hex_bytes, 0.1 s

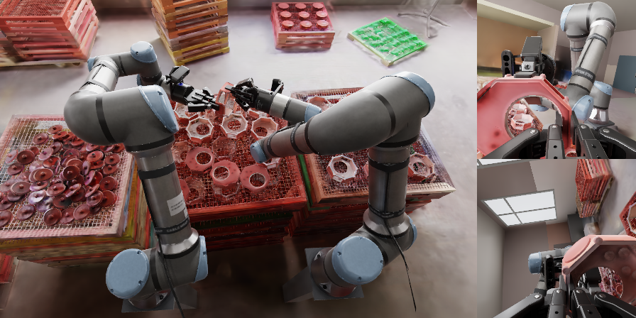R -31 642 692, -90 1 44, -5 99 -12, 5. L -73 682 649, 90 0 -43, -42 -13 -90, 14. Camera 954, 0 85 53, 100 0 0

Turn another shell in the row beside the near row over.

800800800800800800FFF800800800800800800F62
